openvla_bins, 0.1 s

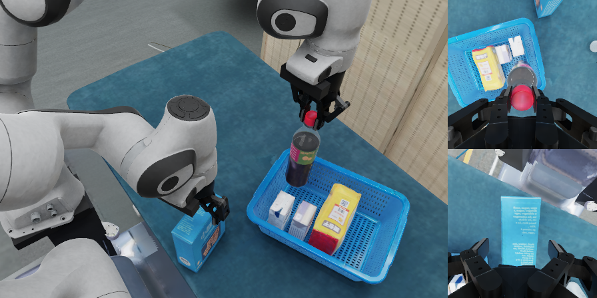R -57 141 877, 0 64 77, -85 -40 33, 85. L 188 -66 830, -1 64 77, -70 -56 45, 27. Camera 947, 0 -64 -77

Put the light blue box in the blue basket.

128 132 134 128 128 128 243 129 134 135 128 128 128 0
